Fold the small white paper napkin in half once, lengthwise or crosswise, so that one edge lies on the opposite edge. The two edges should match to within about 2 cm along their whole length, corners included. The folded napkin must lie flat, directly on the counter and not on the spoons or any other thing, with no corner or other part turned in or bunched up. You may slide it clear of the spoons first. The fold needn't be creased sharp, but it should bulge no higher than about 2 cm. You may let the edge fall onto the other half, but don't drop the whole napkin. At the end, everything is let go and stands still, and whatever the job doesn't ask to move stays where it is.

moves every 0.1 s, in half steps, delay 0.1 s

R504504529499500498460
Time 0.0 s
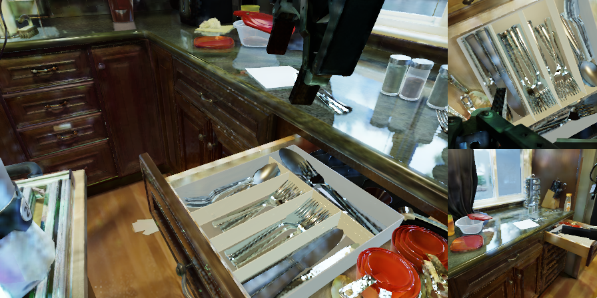C533 R517525322485597520487477597088e408439312

R507506558497498499460
R511510587497498497460
R510508576498500496460
R512510580498502496468
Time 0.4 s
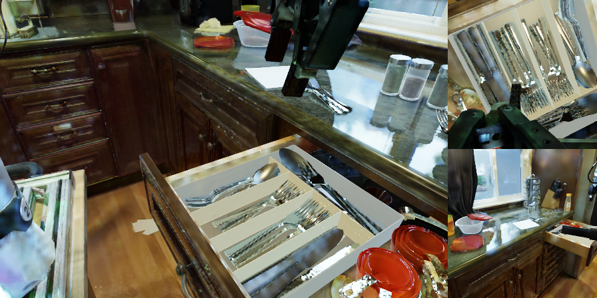C533 R517526329485597518484479596062e409438313

R515510581498504496477
R514510590498504496487
R513508573
R513510577498502496500
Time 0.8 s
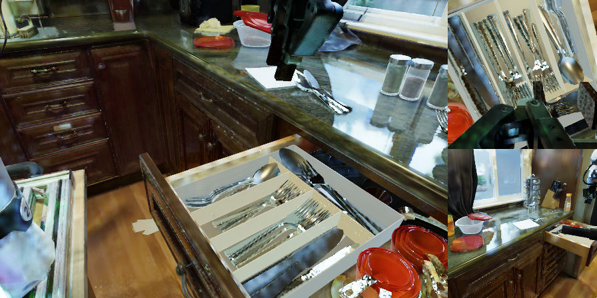C533 R518527341486598516482481597034e410438314

R515510581
R515508592500502496500
R514506575
R515506577499504498500
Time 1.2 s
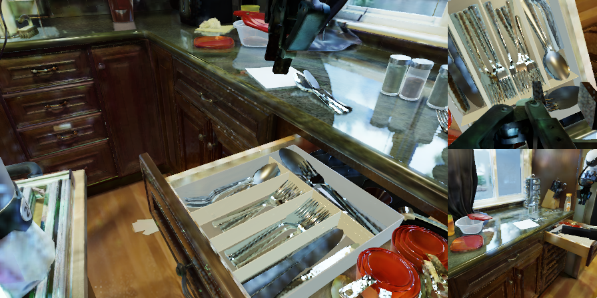C533 R519529353487598515481483597035e413438316

R519504581499504498500
R522504593498502496500
R522502578
R522502582
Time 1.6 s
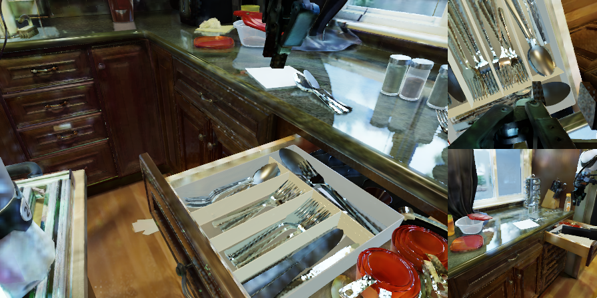C533 R520531364489599513479485597035e416438318

R523502586499504498500
R524504597498504496500
R520502579
R520504583
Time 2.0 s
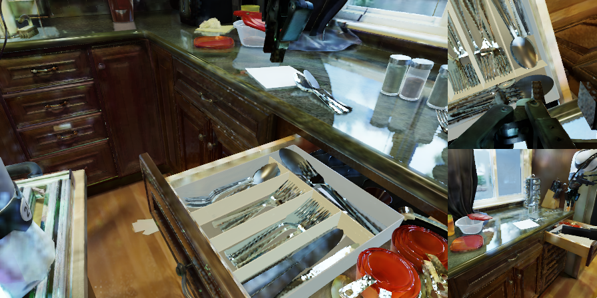C533 R521532373490599511479487597035e419438321

R523504584499502498500
R525504594
R522502578499502498500
R522504582499502498500
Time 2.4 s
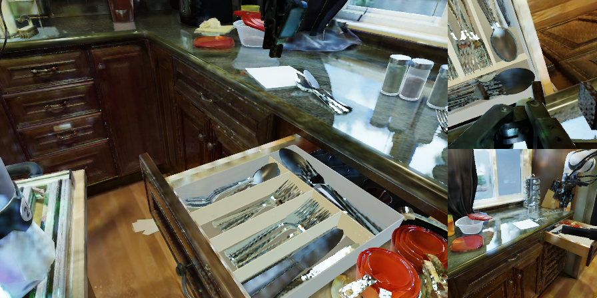C533 R523533387491599510477488597035e424438325

R523504586497502497500
R526504596
R524502577
R526504578496500495500
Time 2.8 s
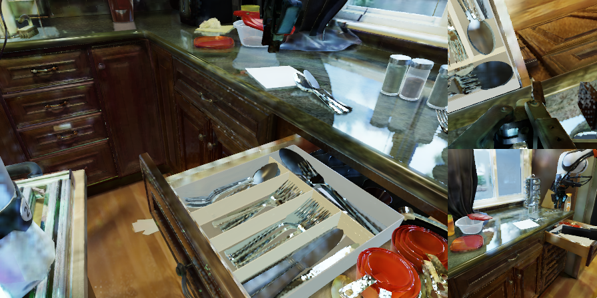C533 R524534399492599510477489597035e429439330

R527506580493500494500
R528506591493500494500
R525504574496502495500
R526506578496502495500
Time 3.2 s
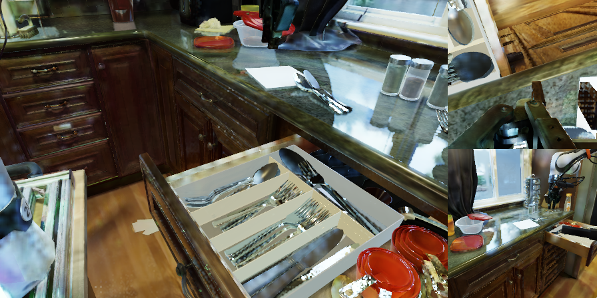C533 R525535408493599508475490596035e434441334

R528506582496502495500
R530506592493500494500
R526504576494502496500
R525506581494502496500
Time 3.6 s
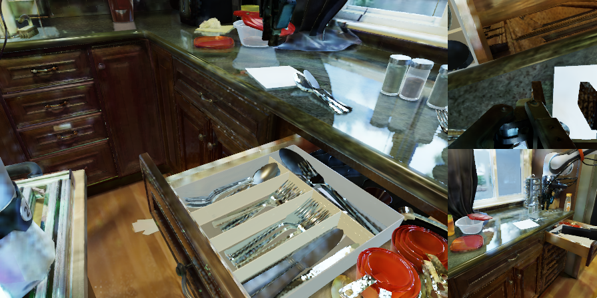C533 R527537421495600507474492596035e440444340

R524506583494502496500
R526506591494500496500
R520504572493500499500
R519504575493500499500
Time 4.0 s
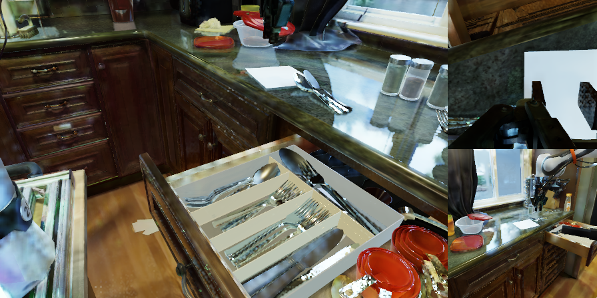C533 R529538433497600506473494596035e446448347

R520504579493502499500
R523502584493502499500
R520502572493502499500
R519504566493502499500
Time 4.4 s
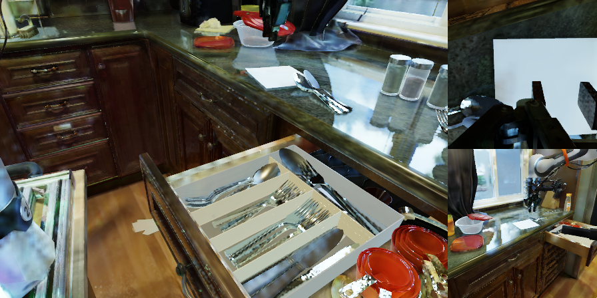C533 R530540445498600504472496596035e450453353

R519502557493502499500
R519500551495502498500
R516498545495502498500
R515498537495502498500
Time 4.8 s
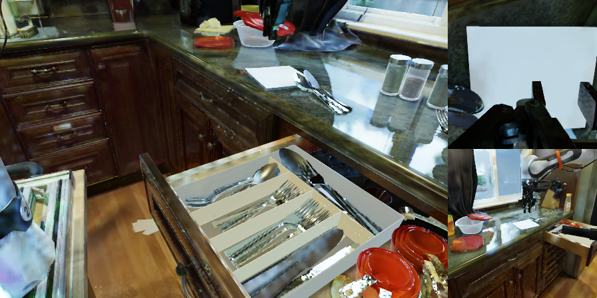C533 R531541453499600503471497596035e454458359

R512498532495502498500
R512498527
R511496524
R510496522496504500500
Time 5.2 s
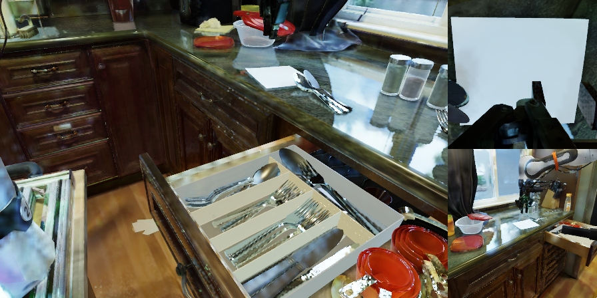C533 R532541457500600502470498595035e456462363

R510496522496504500500
R507496516
R507496510
R505496506
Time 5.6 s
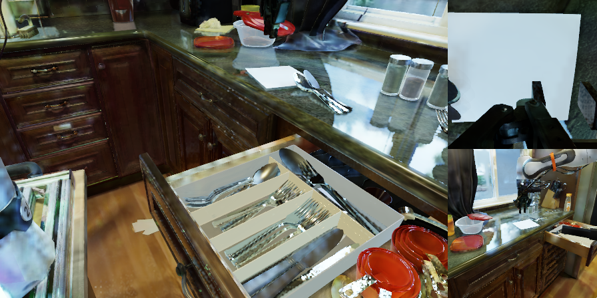C533 R532542460499600502471498596035e457464365

R505496502
R504494500
R503496501
hold
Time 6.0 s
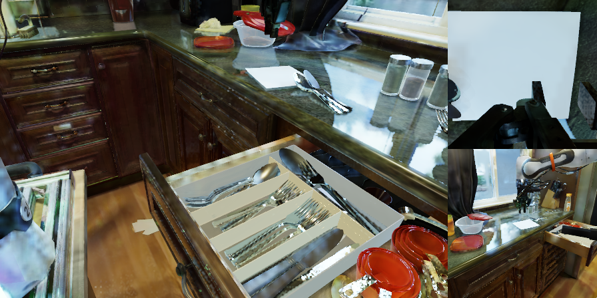C533 R533541460500600501472499596035e458465366

hold
hold
hold
hold
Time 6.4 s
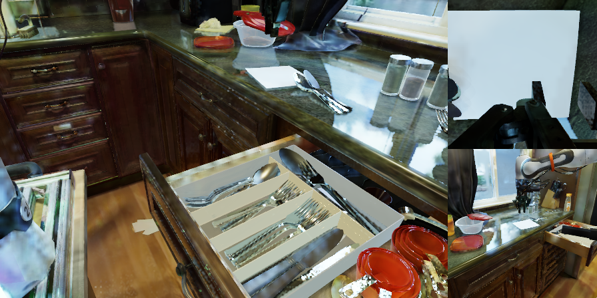C533 R533541461500600500472500596035e458466366

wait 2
R500516511
R503534521
R504550529
R508560536
R512562541
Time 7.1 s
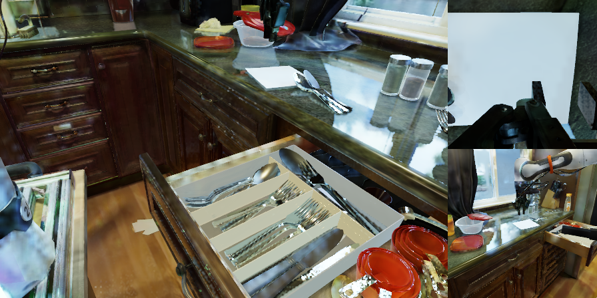C533 R533545462499600499472501596035e459468368

R514562542
R515542533
R513538529
R514534527
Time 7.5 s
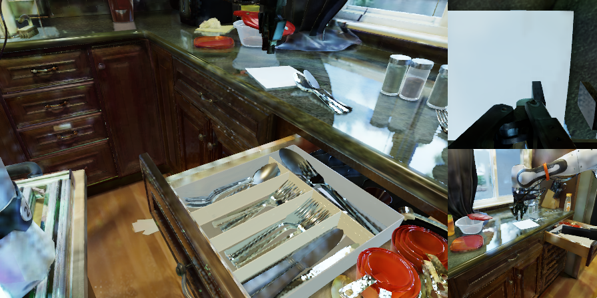C533 R533554466498600498472501596035e461474372

R513532525
R512524521
R512524517
R511520515
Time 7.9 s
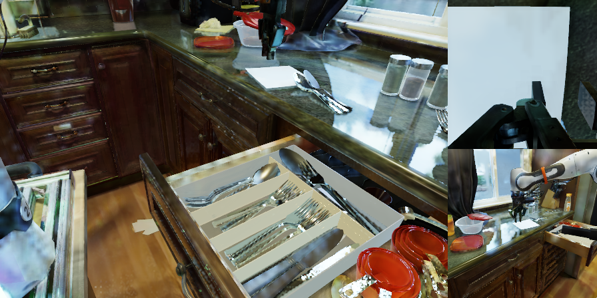C533 R533559468498600498472501596035e462477373

R510520513
R510520513
R509522511
R511522510
